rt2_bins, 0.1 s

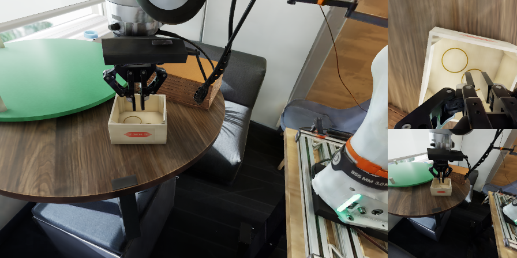R 542 119 87, 0 -1 -100, 76 65 0, 16. Camera 295 485 391, 21 -74 -65, -93 -36 12

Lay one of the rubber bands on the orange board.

0 128 128 120 128 128 128 209
